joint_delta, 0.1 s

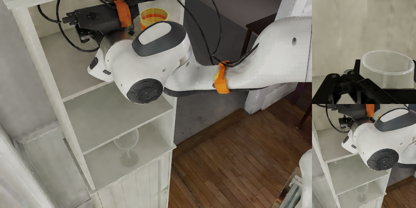R joints 53 -3 -34 -107 -104 135 -70, 722 116 590, 92 -40 -5, -40 -92 0, 75. Camera 146 513 981, 45 -50 -74, -74 -67 0

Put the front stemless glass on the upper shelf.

R499517497515505512504460
